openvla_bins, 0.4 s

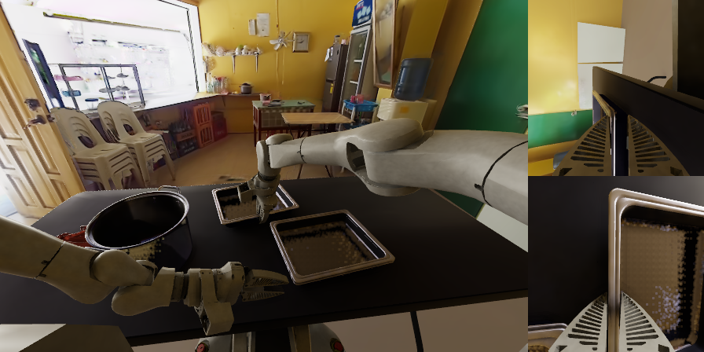R -13 168 847, -10 72 69, -33 -68 66, 20. L 44 287 561, 90 18 39, -33 88 35, 28. Base. Camera 570, 0 -89 -46

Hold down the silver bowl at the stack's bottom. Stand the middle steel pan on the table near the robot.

128 127 130 129 127 128 107 128 128 128 128 128 128 62 128 128 128
